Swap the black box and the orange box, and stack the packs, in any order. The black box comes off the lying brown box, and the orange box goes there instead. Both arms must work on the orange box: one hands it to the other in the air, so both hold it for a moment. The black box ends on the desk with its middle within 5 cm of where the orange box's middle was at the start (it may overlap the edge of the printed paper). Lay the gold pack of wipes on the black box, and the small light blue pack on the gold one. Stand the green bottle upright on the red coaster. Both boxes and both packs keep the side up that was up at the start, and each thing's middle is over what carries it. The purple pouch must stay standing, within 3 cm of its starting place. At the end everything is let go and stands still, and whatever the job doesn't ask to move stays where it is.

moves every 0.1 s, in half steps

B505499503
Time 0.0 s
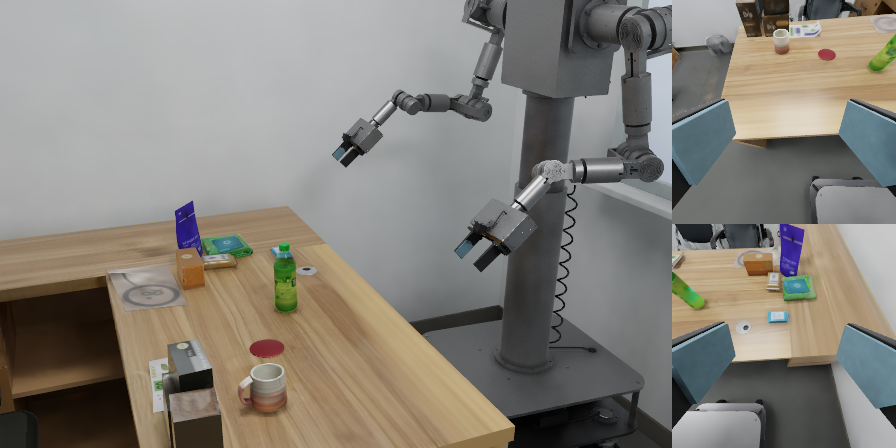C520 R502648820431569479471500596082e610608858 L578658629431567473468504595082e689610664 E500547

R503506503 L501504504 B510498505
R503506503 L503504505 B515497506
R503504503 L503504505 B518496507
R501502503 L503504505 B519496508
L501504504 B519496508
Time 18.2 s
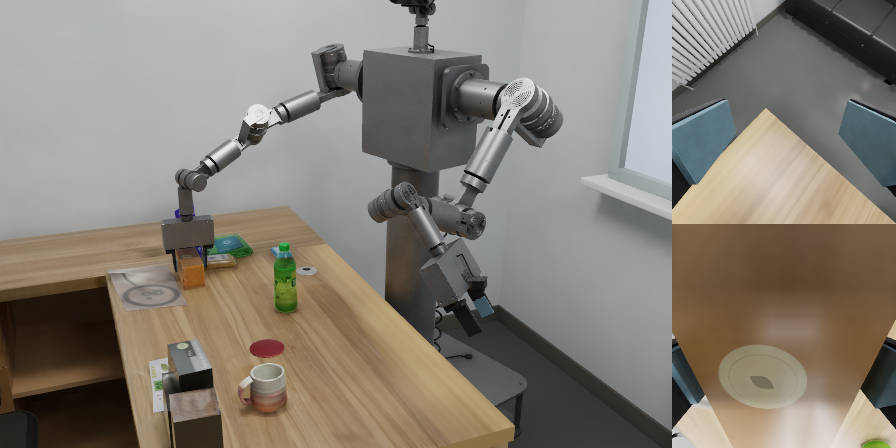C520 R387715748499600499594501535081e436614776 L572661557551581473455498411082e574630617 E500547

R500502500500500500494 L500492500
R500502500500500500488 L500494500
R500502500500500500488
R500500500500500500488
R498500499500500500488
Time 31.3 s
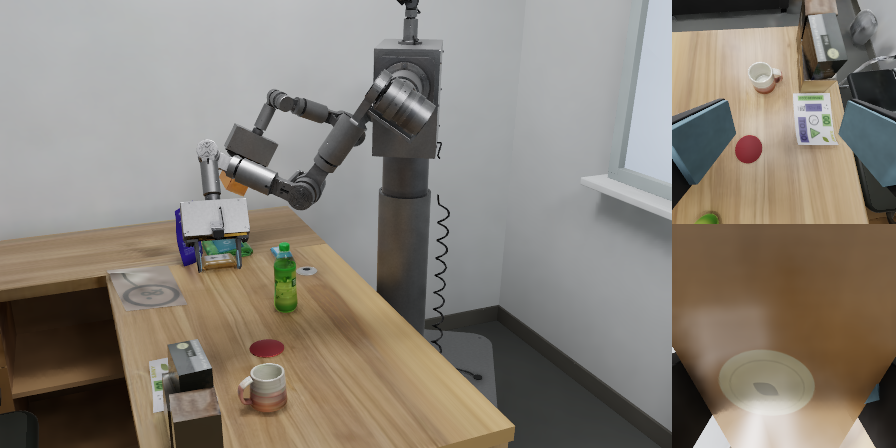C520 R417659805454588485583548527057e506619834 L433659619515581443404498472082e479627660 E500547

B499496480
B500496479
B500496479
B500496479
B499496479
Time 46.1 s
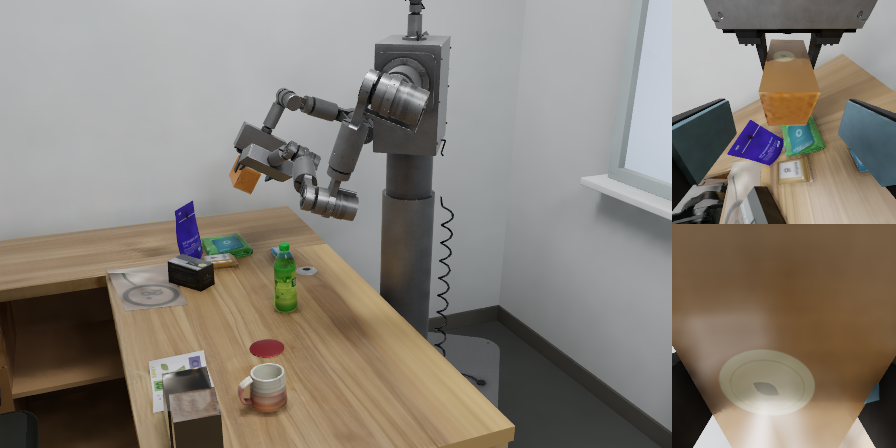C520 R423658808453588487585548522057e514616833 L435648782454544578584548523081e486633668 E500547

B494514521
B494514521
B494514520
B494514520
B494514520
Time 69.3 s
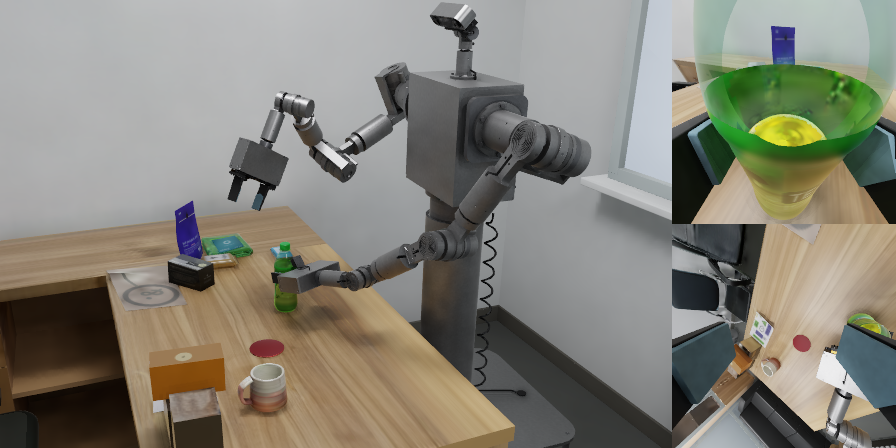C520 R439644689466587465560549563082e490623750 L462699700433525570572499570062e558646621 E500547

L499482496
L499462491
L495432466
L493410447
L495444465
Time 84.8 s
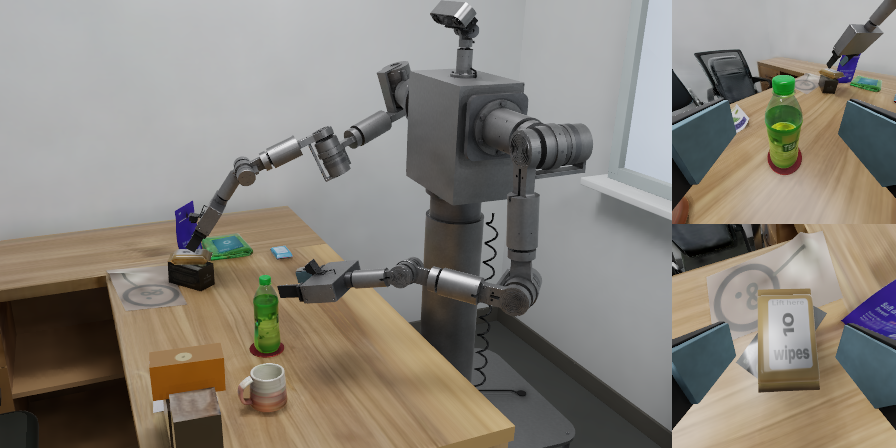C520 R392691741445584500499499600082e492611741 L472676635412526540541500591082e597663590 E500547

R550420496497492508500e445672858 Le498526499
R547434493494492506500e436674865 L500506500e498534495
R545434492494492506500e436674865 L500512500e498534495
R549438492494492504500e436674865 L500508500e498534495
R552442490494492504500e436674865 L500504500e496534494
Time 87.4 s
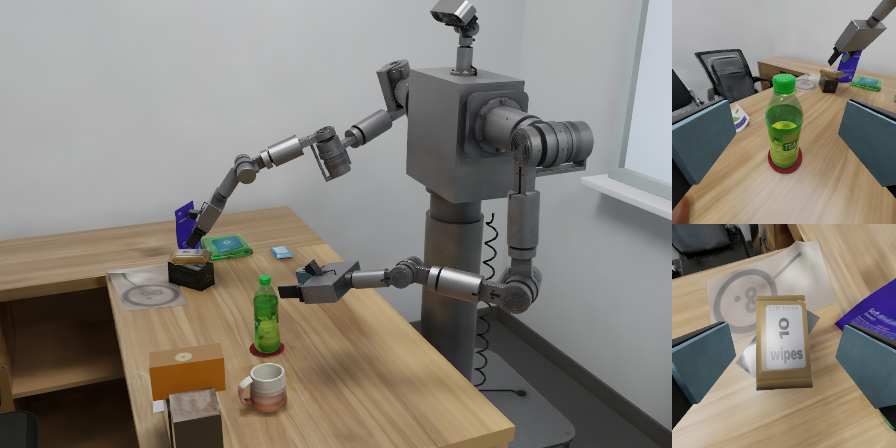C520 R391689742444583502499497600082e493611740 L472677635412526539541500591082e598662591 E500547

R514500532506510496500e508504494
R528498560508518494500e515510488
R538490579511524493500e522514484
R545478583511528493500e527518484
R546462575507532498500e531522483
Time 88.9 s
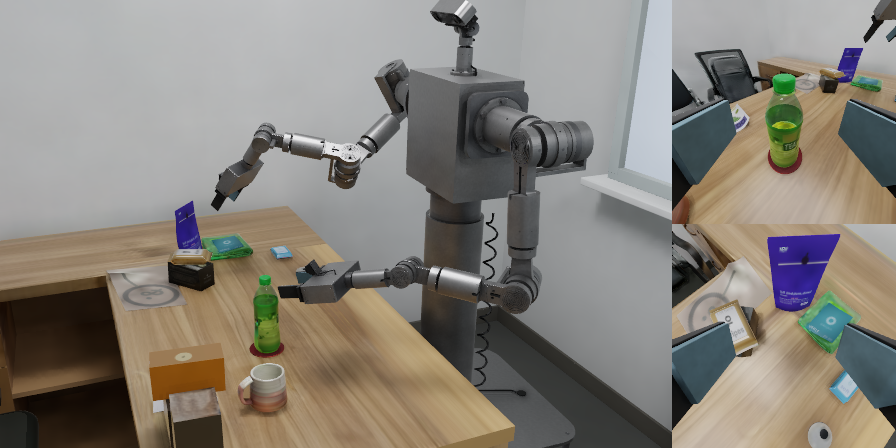C520 R412667763449582525541498591082e509623732 L472677635412526539541500591082e598662591 E500547

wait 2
R502504505500504500500e501502503
R509516516498512499500e503514510
R521530531496520499500e504528518
R533546545494528498500e509542529
R542556557494534498500e515554537
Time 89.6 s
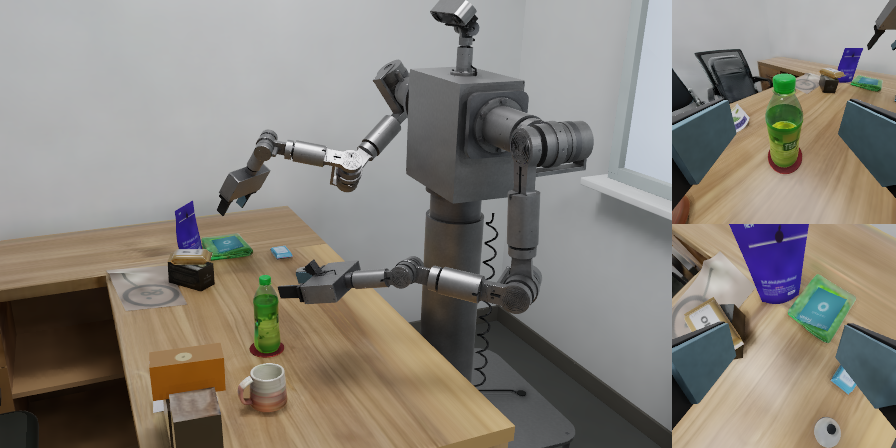C520 R418675770454584530556501583082e511630737 L472677635412526539541500591082e598662591 E500547

R552564564496538499500e520560545
R561570570498540499500e527566550
R569572570500542500500e534566556
R574570568503540499500e537562559
R576566567504538499500e540558561
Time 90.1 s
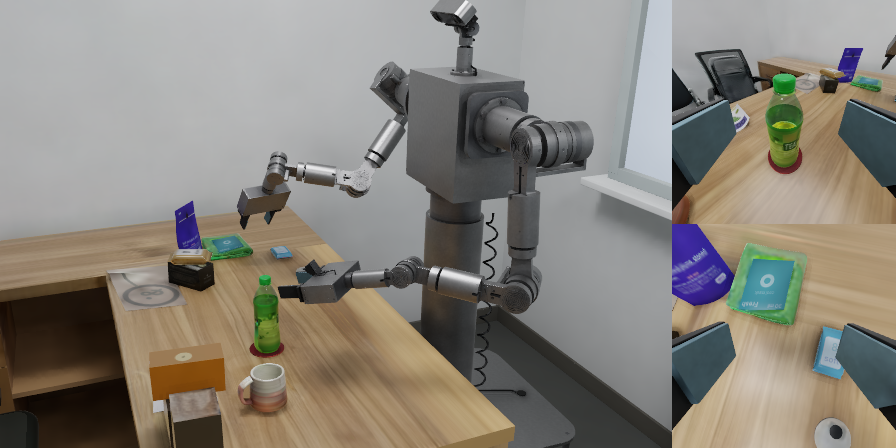C520 R436693787469584544583503555082e518646750 L472677635412526539541500591082e598662591 E500547

R576562562506534500500e543550559
R570554554506528500500e541542554
R562542547506524500500e535532546
R547530535506516500500e528522535
R529516521504508499500e518512521
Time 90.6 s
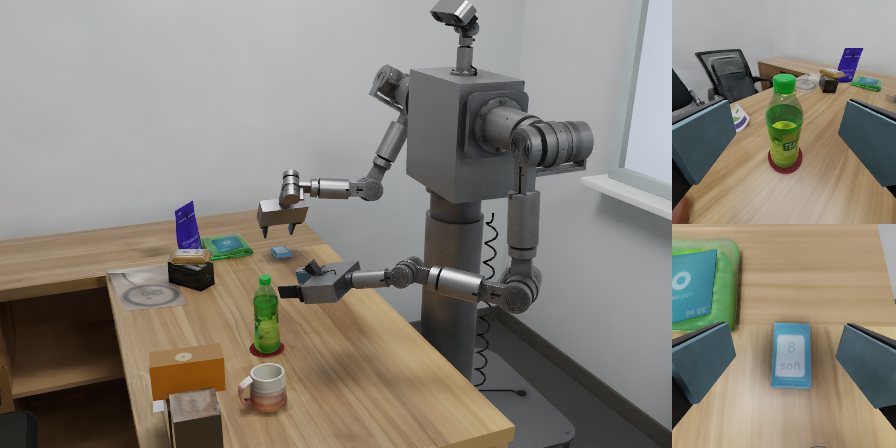C520 R451705799479582553593501536082e527656762 L472677635412526539541500591082e598662591 E500547

R512506508e506504508
hold
hold
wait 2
R500510500503502503495
R500522500509502505495
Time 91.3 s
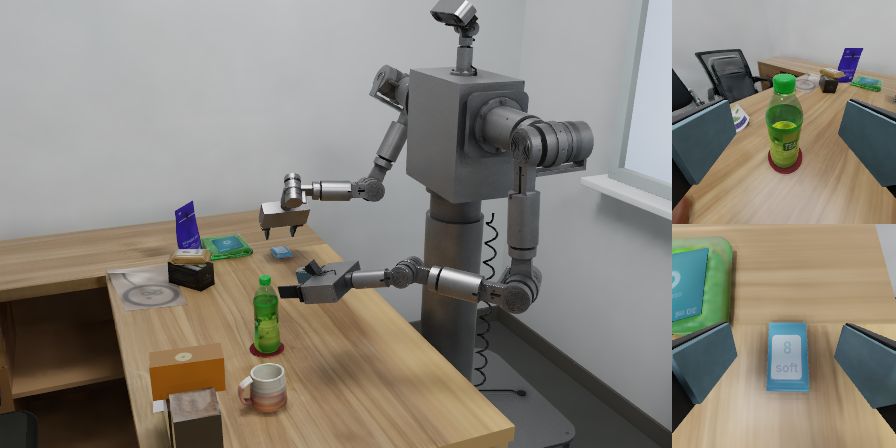C520 R452708799479581555594502534079e528656763 L472677635412526539541500591082e598662591 E500547

R502526501511500504493
R500526500511498504495
R500524500511498504500
R501524503508500501500
R502526501506500500500
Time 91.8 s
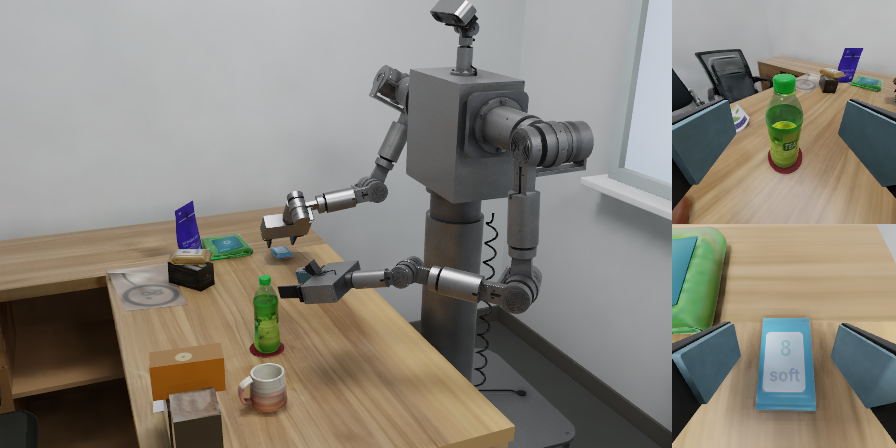C520 R452714799477575562594501534074e530657764 L472677635412526539541500591082e598662591 E500547

R500526500506500502500
R500526500506500502500
R499526502506500502500
R499522502
R502510501502500501495
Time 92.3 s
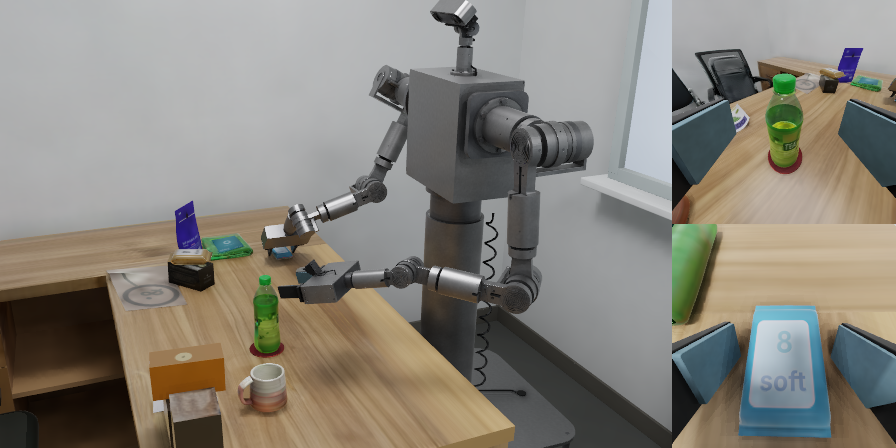C520 R453721799475572565594501534073e530658765 L472677635412526539541500591082e598662591 E500547

R500502500502500501495
R500500500500500500493
R500500500500500500493
R500500500500500500493
R500498500500500500493
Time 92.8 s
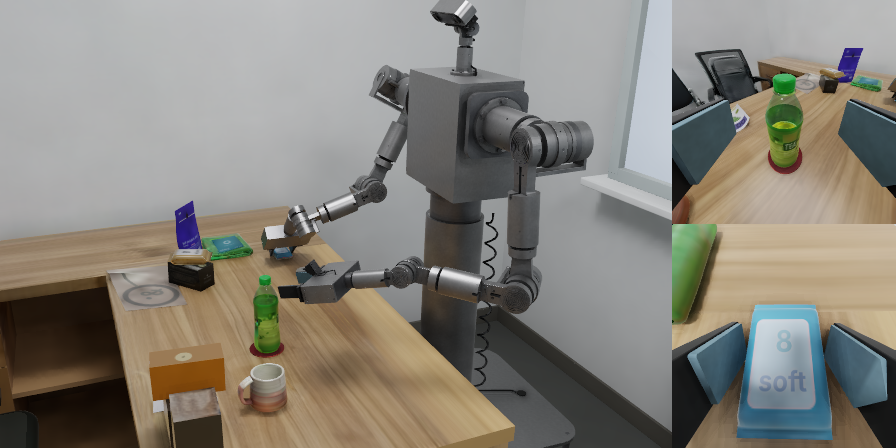C520 R453722799475571566594501534061e529658765 L472677635412526539541500591082e598662591 E500547

R500498500500500500493
R500500500500500500493
R500500500500500500493
R500498500500500500493
R500480500500500500493
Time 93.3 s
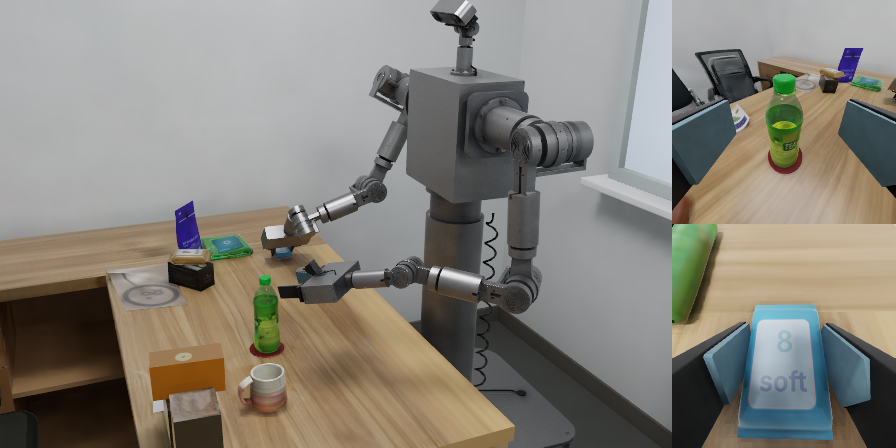C520 R453721800475571566594501534051e530658765 L472677635412526539541500591082e598662591 E500547

R500460500500500500493
R500428500500500500493
R500402500500500500495
R492394493499500502506
R484396484
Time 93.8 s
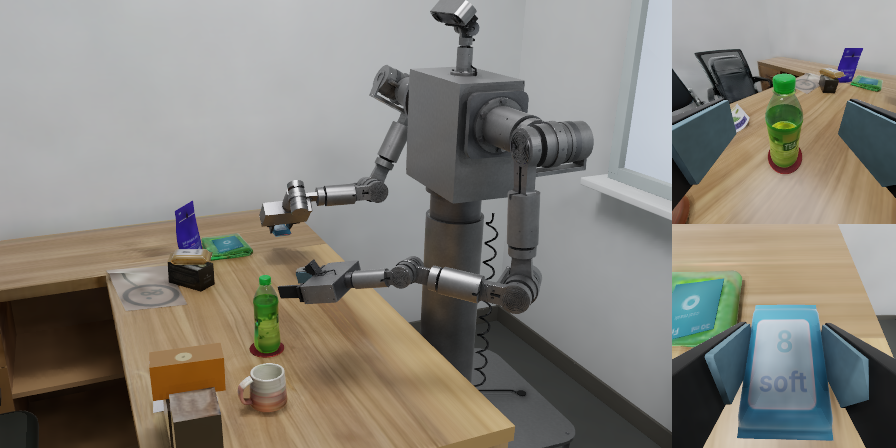C520 R452699799475571566594501534051e529656762 L472677635412526539541500591082e598662591 E500547

R470402471
R458408462e439470479
R472448476e460482493
R489484496
hold
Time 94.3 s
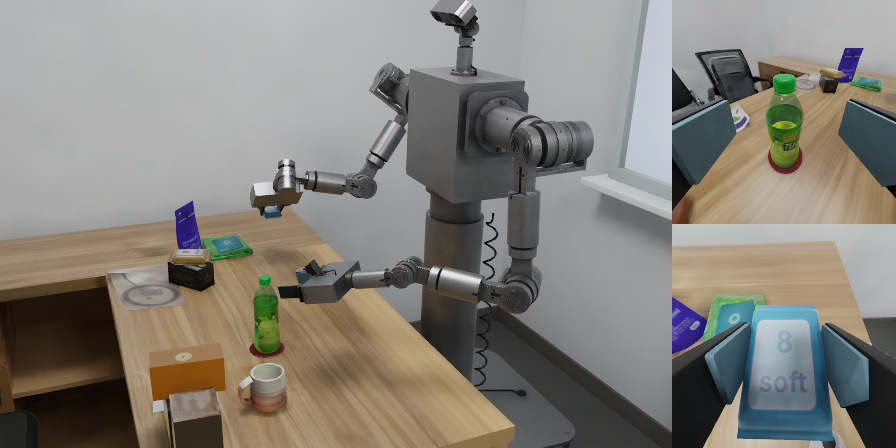C520 R445684793474570566594502534051e521652758 L472677634412526539541500591082e598662591 E500547

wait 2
R488500492498494499500e494496500
R455506472499480497500e484492499
R414512443497462497500e471486498
R385514416497446497500e461480497
R371514396497436497500e454476497
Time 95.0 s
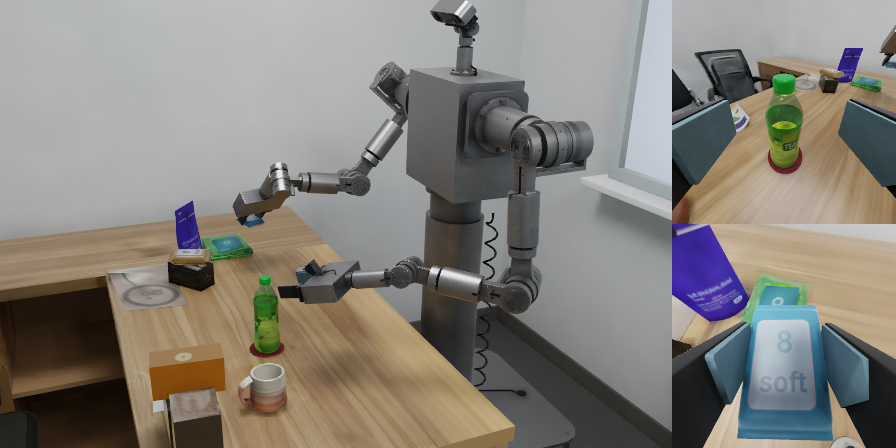C520 R426688779457573553577500563051e515649757 L472677635412526539541500591082e598662591 E500547

R369514383497432497500e448470499
R374510380500432500500e446466498
R386504389501438503500e448464499
R402500403501444504500e449462499
R417492423501452504500e455464501
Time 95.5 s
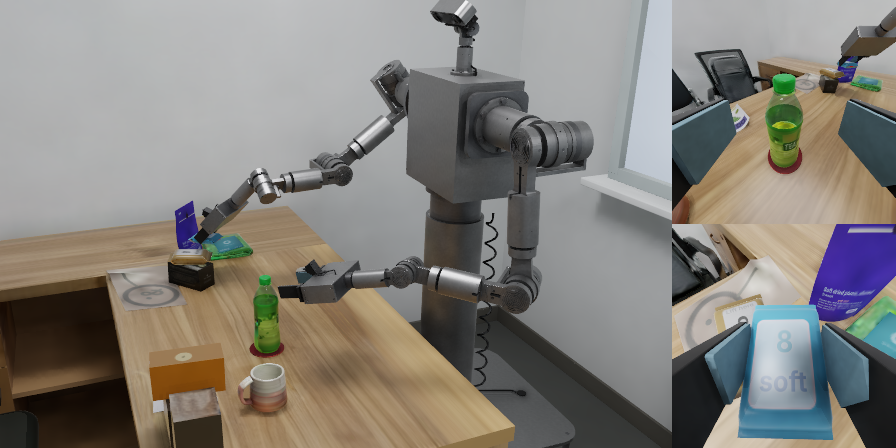C520 R395691749434573519528501596051e502641757 L472677635412526539541500591082e598662591 E500547

R435492442502464505500e461466502
R452490462502476507500e472474501
R472492482501486504500e485484501
R489494494e494492500
hold
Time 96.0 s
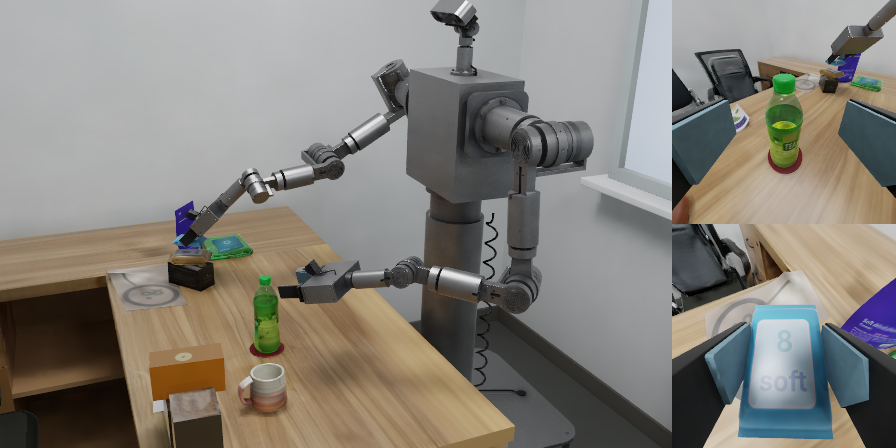C520 R387689742430571508512500599051e496636757 L472677635412526539541500591082e598662591 E500547

hold
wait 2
R500510500
R500522500
R501528503
R502520501
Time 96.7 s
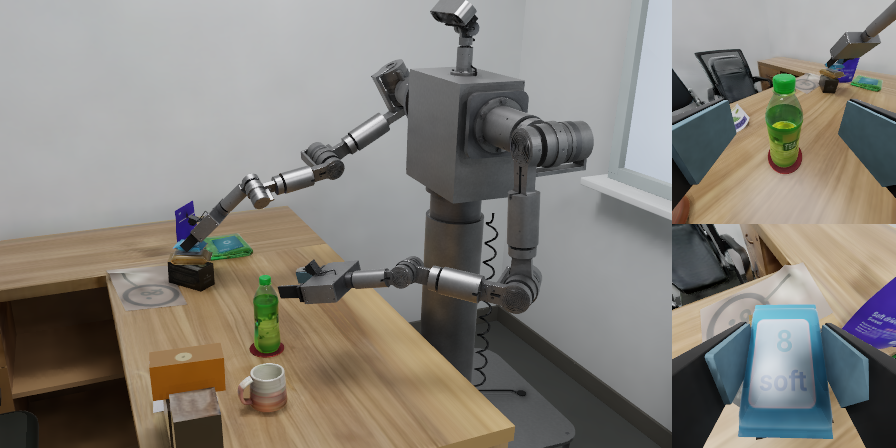C520 R387694742430571508512501599051e496636757 L472677635412526539541500591082e598662591 E500547

R502512501e501488484
R500508500e501486484
R504510495499500497531
R502502501501500498531
R502500501501500498519
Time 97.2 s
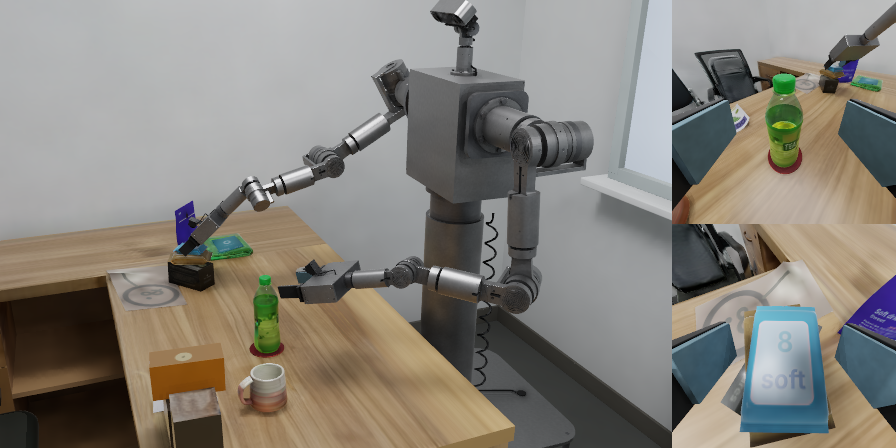C520 R387695743430571508512500599080e496634755 L472677635412526539541500591082e598662591 E500547

hold
hold
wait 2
R518456496
R537414496
R556408490
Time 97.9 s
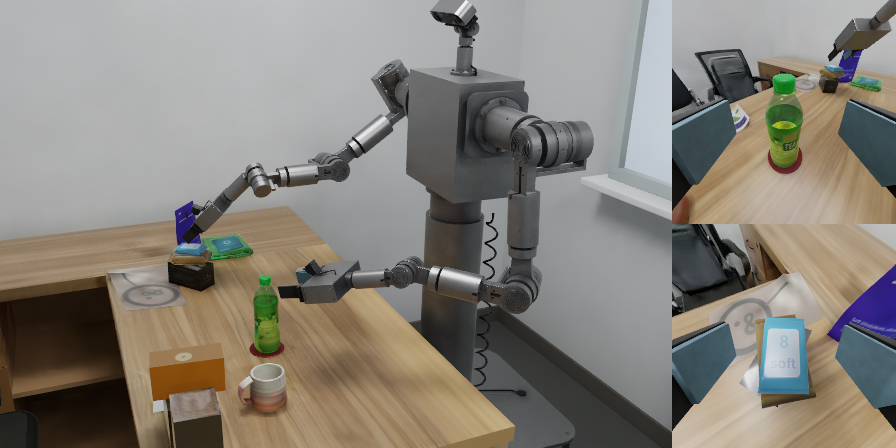C520 R392683742430571509512499599081e501638754 L472677635412526539541500591082e598662591 E500547

R569414490
R541452491
R510490495
hold
hold
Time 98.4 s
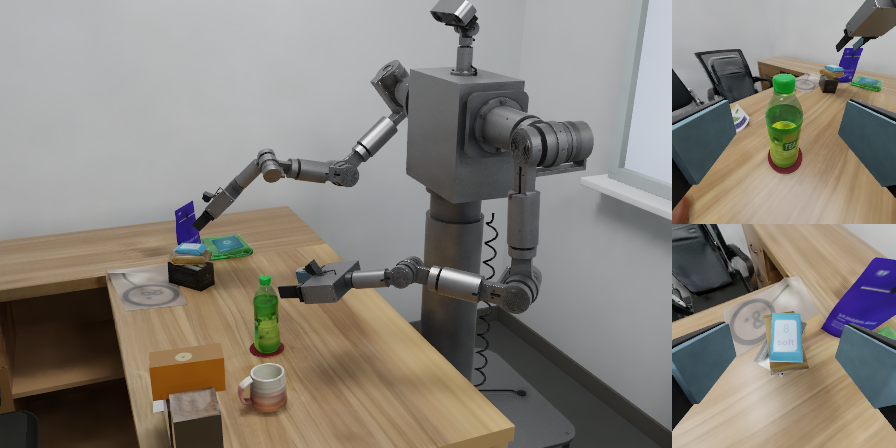C520 R399674740430571509512500599081e507641751 L472677635412526539541500591082e598662591 E500547

hold
hold
hold
hold
hold
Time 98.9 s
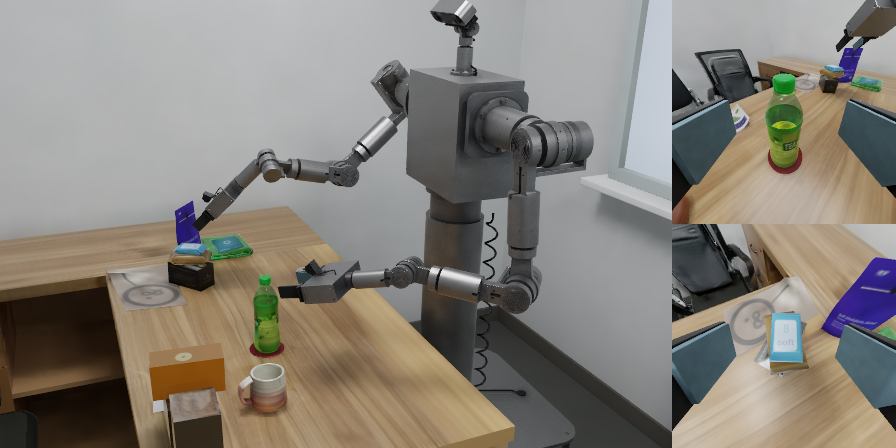C520 R399674740430571509512500599081e507641751 L472677635412526539541500591082e598662591 E500547

hold
hold
hold
hold
hold
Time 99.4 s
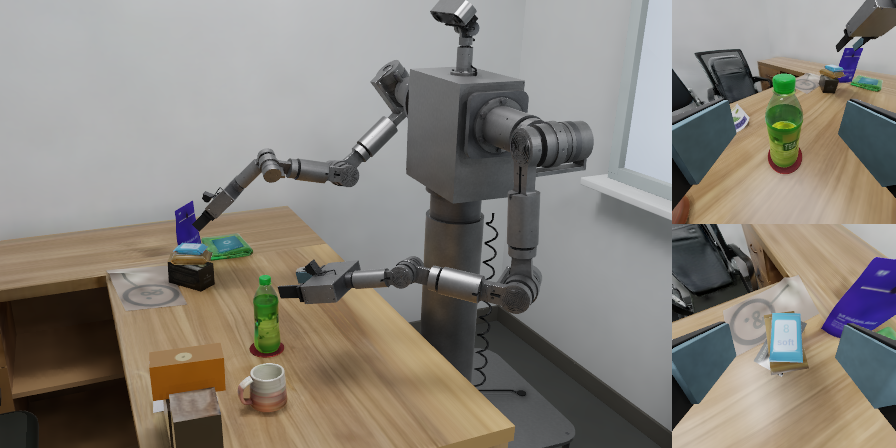C520 R399674740430571509512500599081e507641751 L472677635412526539541500591082e598662591 E500547

done
